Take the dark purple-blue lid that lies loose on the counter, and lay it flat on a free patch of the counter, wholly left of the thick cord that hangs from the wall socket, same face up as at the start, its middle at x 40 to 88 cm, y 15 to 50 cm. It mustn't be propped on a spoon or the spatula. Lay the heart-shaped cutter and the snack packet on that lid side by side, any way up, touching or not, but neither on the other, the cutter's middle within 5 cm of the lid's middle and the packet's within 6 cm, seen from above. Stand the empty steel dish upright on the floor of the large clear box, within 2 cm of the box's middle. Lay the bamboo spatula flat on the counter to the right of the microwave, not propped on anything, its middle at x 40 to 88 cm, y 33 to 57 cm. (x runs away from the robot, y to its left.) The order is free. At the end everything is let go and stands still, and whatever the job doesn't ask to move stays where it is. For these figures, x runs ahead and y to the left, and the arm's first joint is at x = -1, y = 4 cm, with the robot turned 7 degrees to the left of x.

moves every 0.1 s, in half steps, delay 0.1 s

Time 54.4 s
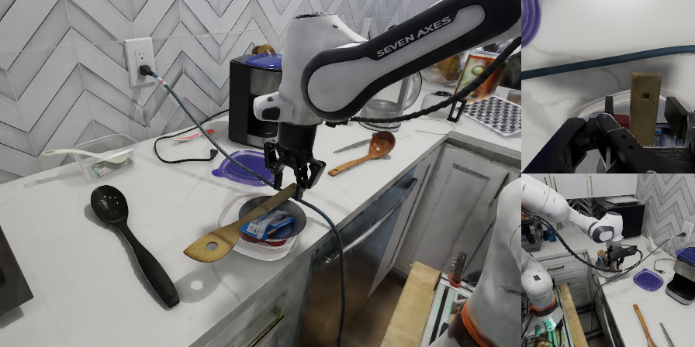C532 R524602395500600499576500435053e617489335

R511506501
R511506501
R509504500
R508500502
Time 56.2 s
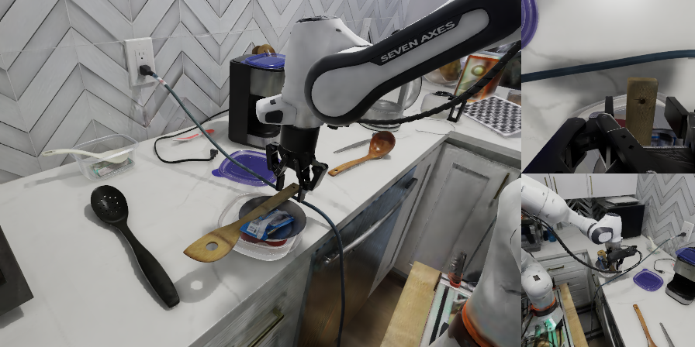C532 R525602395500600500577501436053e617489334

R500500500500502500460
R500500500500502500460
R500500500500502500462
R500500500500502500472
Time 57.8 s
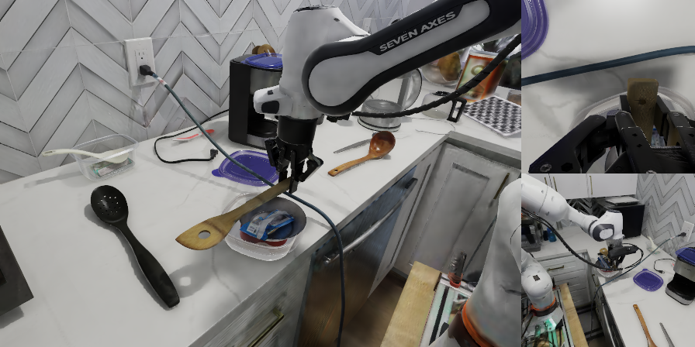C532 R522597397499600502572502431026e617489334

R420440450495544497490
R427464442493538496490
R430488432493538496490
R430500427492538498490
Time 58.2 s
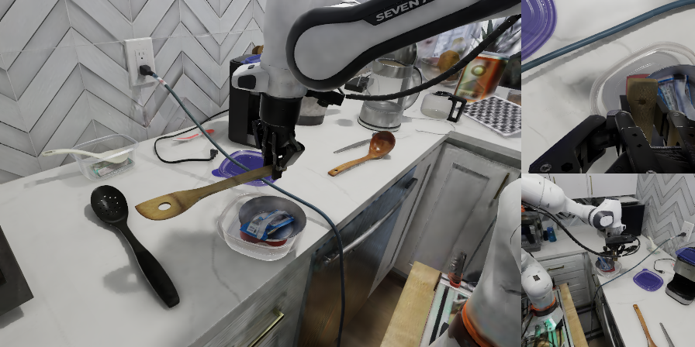C532 R513587392499600504556504417026e615489333

R434506427492536498490
R434510423492536498490
R431512421491538500490
R433512425491536500490
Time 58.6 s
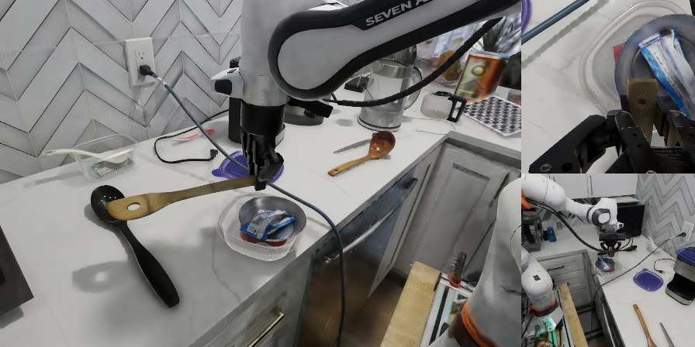C532 R505588382500600504540503408026e611489332

R430512423493538501490
R426514421493538501490
R429512425493536501490
R426514421493536501490
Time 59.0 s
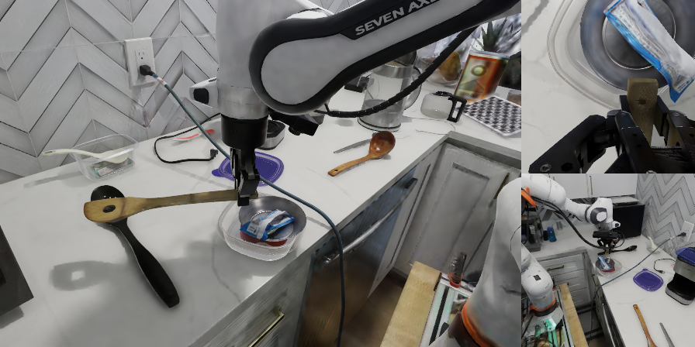C532 R498590371501600503522503403026e607489332

R423516419494538503490
R424516425494536503490
R424518420494538503490
R423518417493538501490
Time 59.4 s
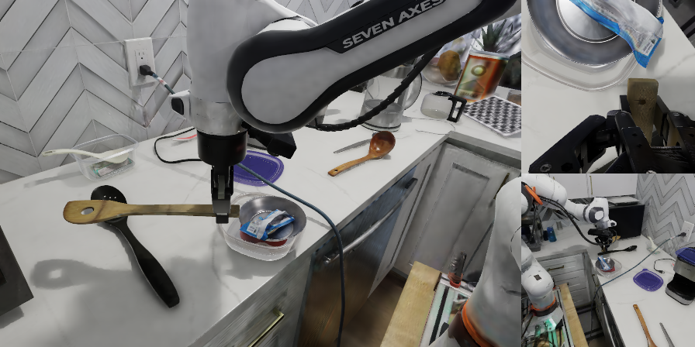C532 R491592361501600503504503400026e602489332

R428516422493536501490
R424516420493536501490
R423518417492538503490
R426518421493536501490
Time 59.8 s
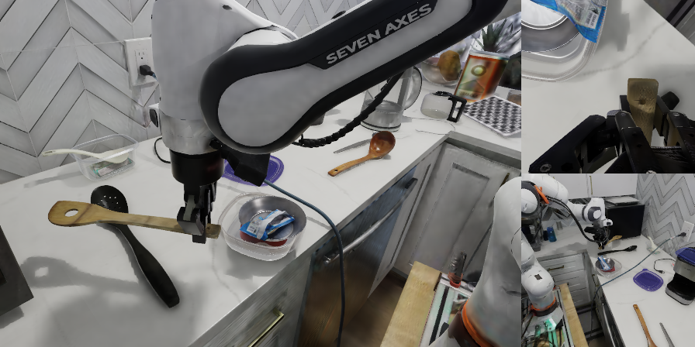C532 R483593351501600503486503401026e596490332

R425522418493538501490
R423524417493538501490
R427524424493536501490
R429532425496536500490
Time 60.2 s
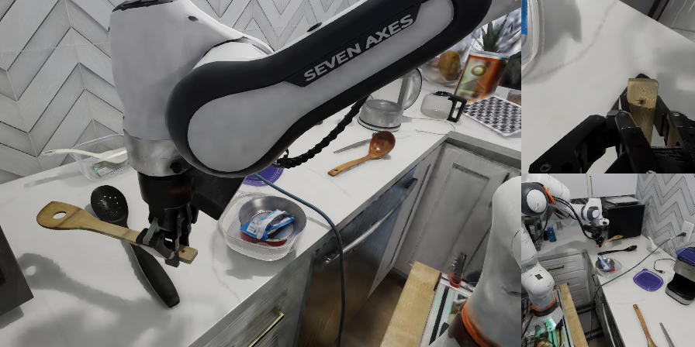C532 R475596340500600502467502406026e589491332

R429540425496538500490
R432542431496534498490
R438556441498534499490
R445564454498532499490
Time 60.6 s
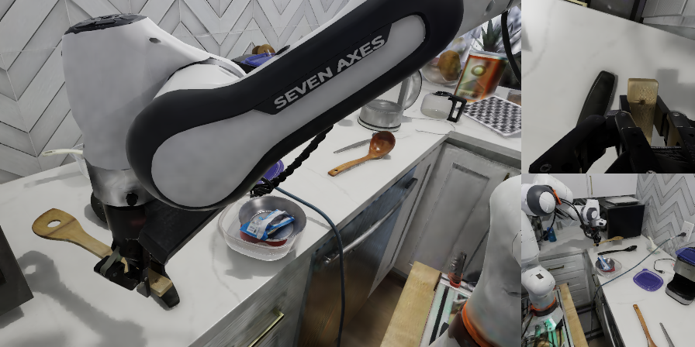C532 R468600329500600500450500413026e581493332

R454568463500530500490
R464552474501522498490
R473546483501514498490
R478540491500508500490
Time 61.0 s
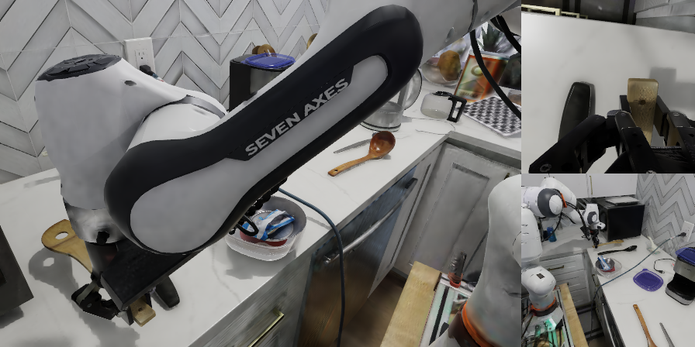C532 R464608324500600500438500421026e574496333

R481538493
R485536494
R488534496
R491532495
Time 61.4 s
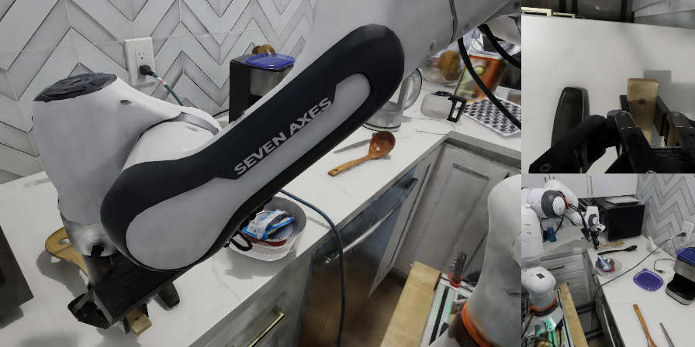C532 R463612324500600500436500423026e572497333

R493530496
R493526496
R495526497
R495526497
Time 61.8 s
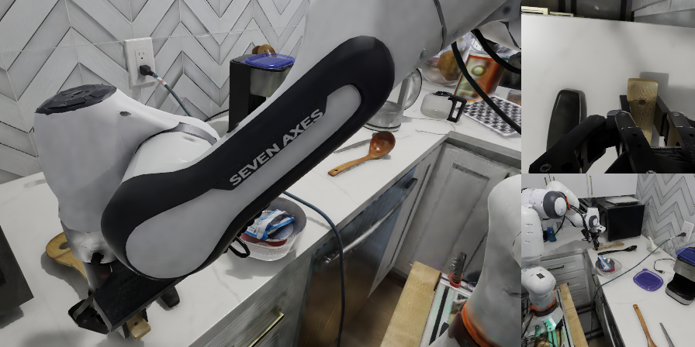C532 R462615324500600499436500423026e570498333

R495524497
R495520497
R495516497
R496514498
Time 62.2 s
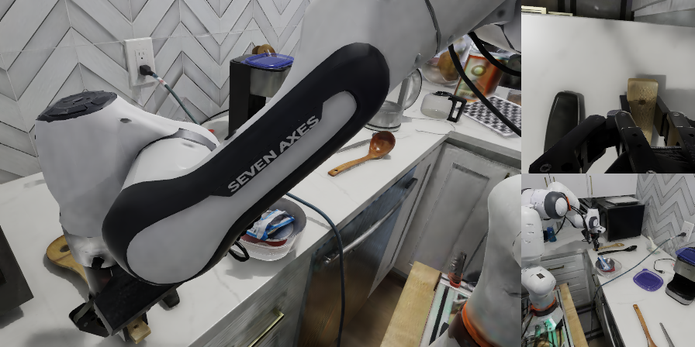C532 R462616324500600499436500423026e569499333

R496512498
R496510498
R496508498
R497504501
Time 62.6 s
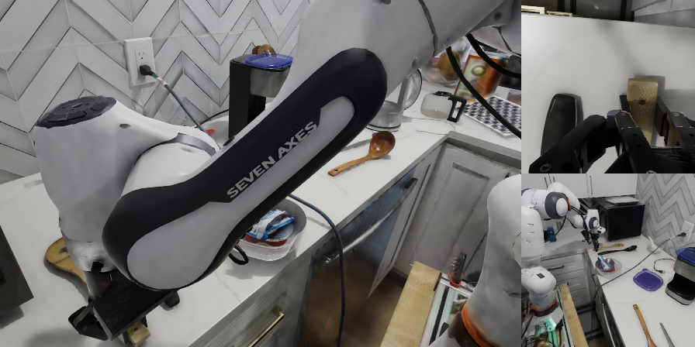C532 R462617323500600500436500423026e569499333

hold
hold
hold
R499500502500500500520
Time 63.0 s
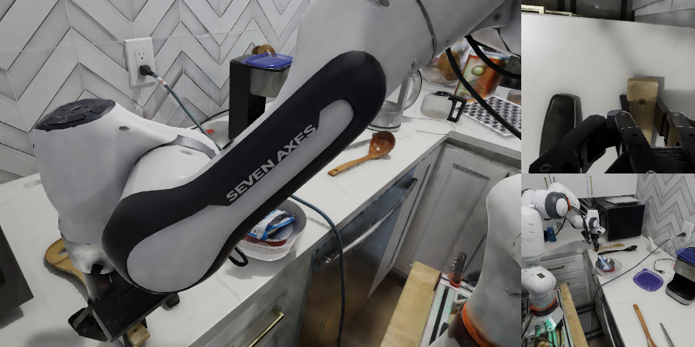C532 R462618323500600500436500423026e568499333

R499500502500500500520
R500498500500500500520
R498498499500500500511
R499470497500504500500
